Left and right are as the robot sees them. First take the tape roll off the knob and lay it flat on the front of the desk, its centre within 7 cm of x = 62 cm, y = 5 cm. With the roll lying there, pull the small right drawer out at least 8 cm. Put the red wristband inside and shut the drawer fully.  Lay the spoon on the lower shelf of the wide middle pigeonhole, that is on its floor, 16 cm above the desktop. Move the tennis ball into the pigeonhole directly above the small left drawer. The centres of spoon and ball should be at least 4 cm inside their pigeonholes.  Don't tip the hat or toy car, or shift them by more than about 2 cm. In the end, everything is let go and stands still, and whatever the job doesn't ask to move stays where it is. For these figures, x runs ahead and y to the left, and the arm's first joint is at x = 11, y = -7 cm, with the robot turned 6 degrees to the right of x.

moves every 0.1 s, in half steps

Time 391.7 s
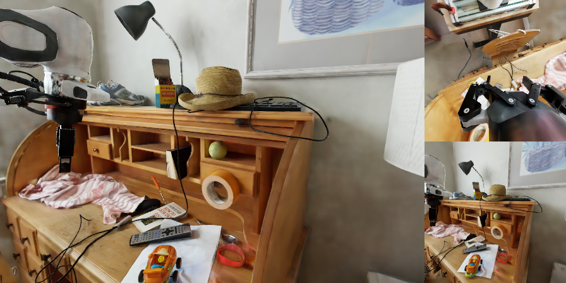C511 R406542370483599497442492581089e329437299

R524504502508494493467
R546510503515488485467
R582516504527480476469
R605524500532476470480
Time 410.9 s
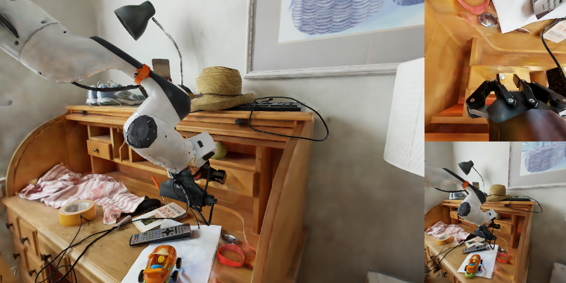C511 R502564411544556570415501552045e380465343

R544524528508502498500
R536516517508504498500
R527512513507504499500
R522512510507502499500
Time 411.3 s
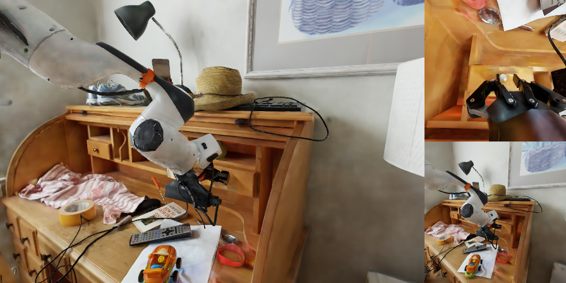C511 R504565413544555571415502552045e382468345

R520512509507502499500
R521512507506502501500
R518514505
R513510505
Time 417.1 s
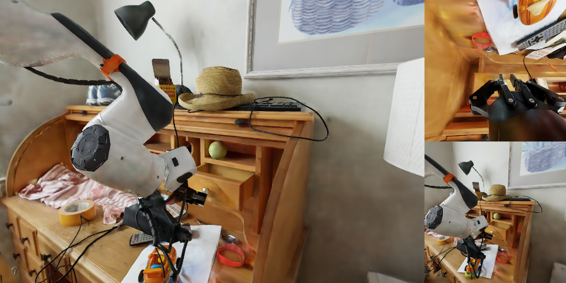C511 R488568383539560570413498550028e374454331

R560644449443508528500
R570640459444508524500
R576632466447510519500
R568600476460510510500
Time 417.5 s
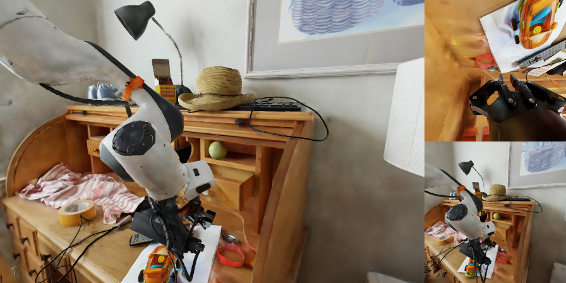C511 R490584377525580554413494549028e380462337

R561570481472510501500
R553546483481510497500
R545534481485510494500
R540528481486508492500
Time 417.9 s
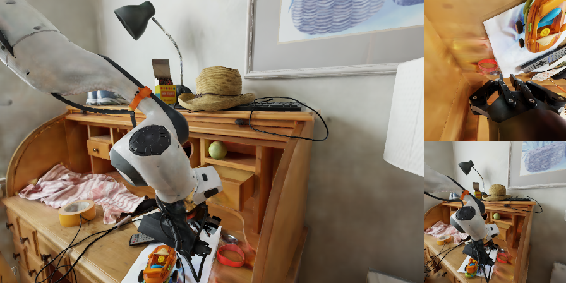C511 R493588377524583550413495550028e383466340

R537528482486508492500
R530530487487506495500
R518528492490504497500
R512522495494502499500
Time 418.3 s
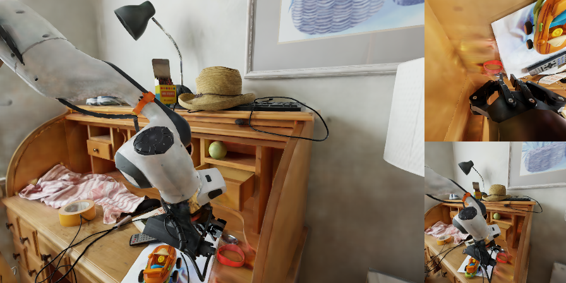C511 R497591376528585545415500552028e384469342

R505512496
R502500496
R499494497
R496492498
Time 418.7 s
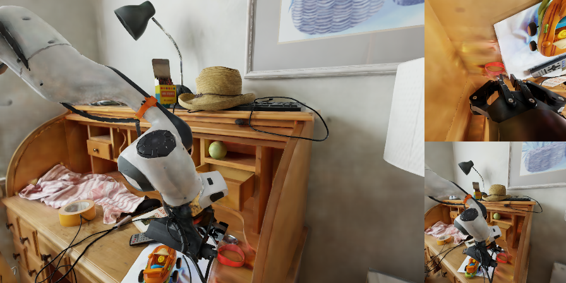C511 R498592375528585544415501553028e385470343

R495492502
R493494501
R493494501
R493494501
R493494501
R493494501
R493496501
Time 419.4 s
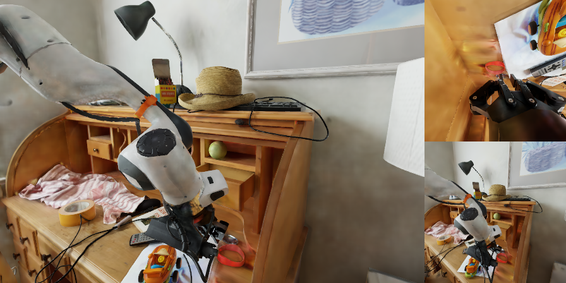C511 R498592375528585544415501553028e385470343

R491498500
R491500500
R493502501
R496502503
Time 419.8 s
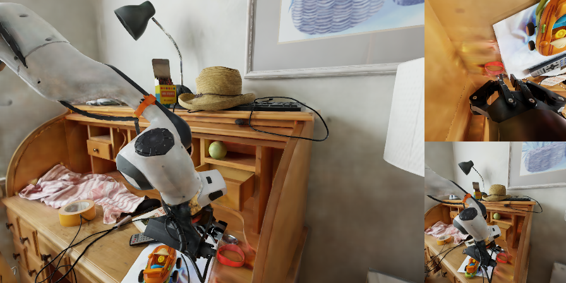C511 R497591375528585544415501553028e384470343

hold
hold
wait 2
R508512514503512499494
R516524529504526497494
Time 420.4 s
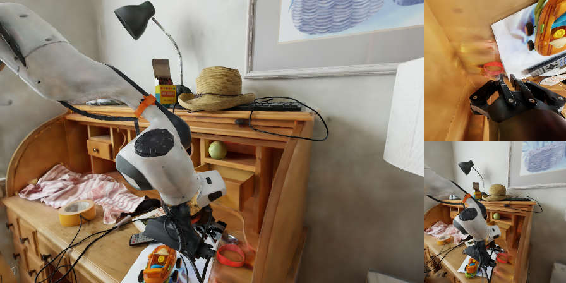C511 R497592375528585545415500553026e384469342

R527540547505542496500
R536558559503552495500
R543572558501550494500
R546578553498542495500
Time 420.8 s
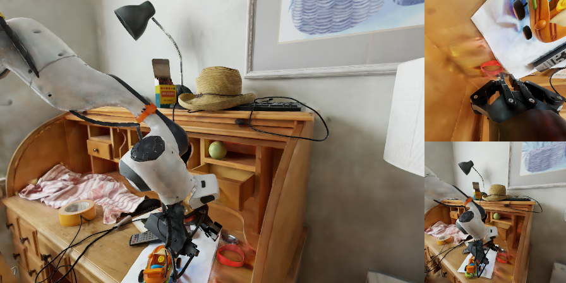C511 R498597384537584541429497570022e385474347

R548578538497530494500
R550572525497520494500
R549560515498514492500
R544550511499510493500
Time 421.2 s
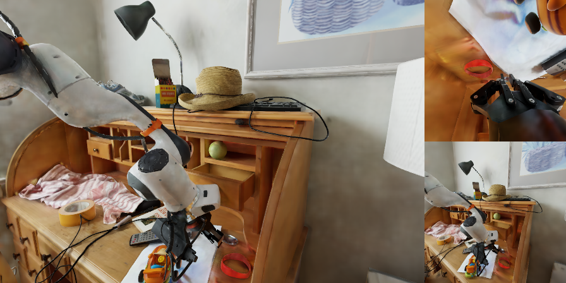C511 R501605388540584537434498575022e387482351

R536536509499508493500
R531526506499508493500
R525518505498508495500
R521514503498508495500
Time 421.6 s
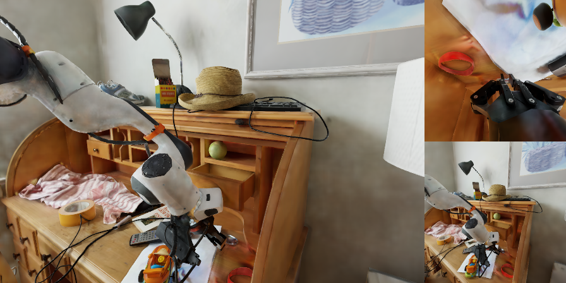C511 R503607388540584537435498576022e388485352

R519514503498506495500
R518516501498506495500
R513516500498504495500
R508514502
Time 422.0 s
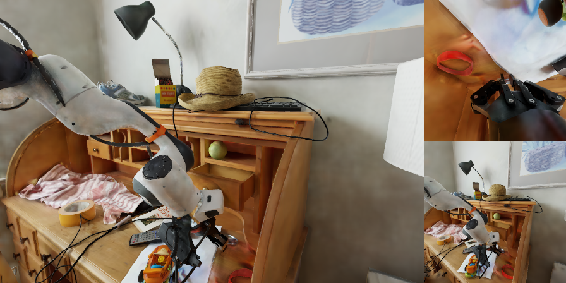C511 R505608388543583536437499578022e389487353

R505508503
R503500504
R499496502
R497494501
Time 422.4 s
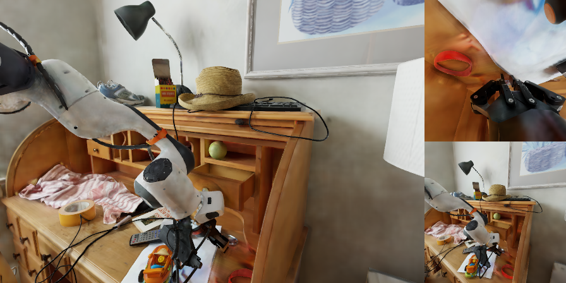C511 R506610389544583535437500578022e389489354

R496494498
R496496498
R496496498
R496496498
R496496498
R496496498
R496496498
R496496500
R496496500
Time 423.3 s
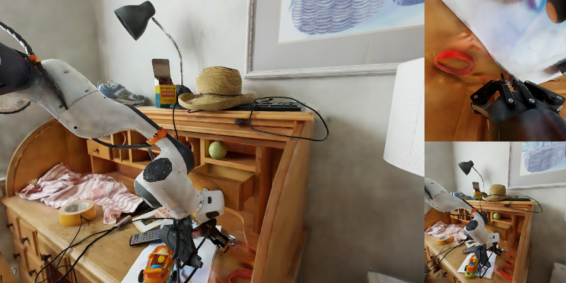C511 R506609388544583535437501577022e389489354

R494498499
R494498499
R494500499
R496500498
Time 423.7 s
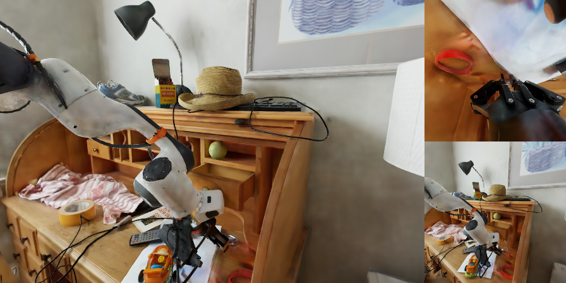C511 R505609389544583535437501577022e389489354

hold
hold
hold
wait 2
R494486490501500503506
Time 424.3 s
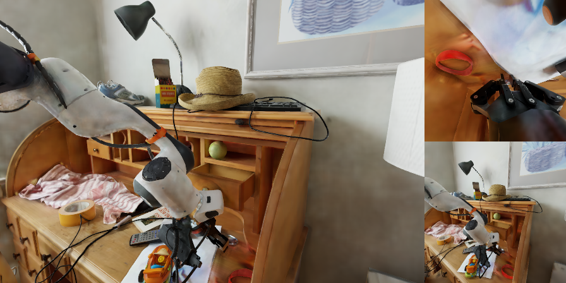C511 R505609388544583535437501577022e389489354

R491470479501500503506
R493458455500502504505
R495450438499502506500
R504460418497504510500
